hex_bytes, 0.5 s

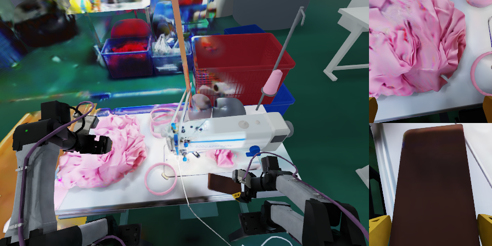R 209 792 258, -70 69 17, 23 0 97, 75. L -350 535 328, 3 91 42, 100 0 -7, 93. Camera 907, -2 78 62, 100 3 0

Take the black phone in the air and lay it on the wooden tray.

AA477C84A8BA7BF732A0B7849F989A6128A8ADA000
